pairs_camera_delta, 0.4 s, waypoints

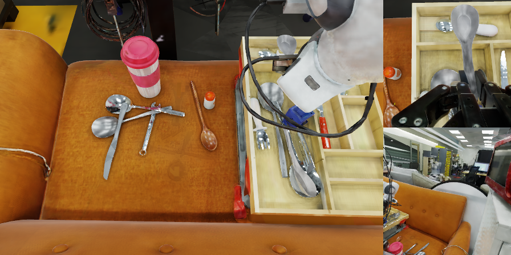R 217 -121 516, 8 -11 99, 100 5 -8, 15. Camera 634, 0 -46 -89

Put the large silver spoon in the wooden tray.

position x=+149 y=-13 z=+0 rotation rx=-1.0 ry=+0.9 rz=+0.7 grip=-15
